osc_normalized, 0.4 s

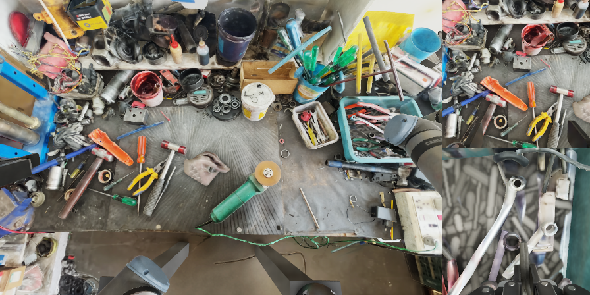R 535 -601 42, 1 7 -100, -100 -4 -2, 12. L 376 362 428, 49 -1 -87, 0 -100 1, 88. Camera 294 -10 795, 28 1 -96, 2 -100 -1

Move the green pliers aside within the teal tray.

[-0.042, 0.027, -0.016, 0.014, 0.009, -0.146, 0.99, 0.000, 0.000, 0.000, 0.000, 0.000, 0.000, -1.00]
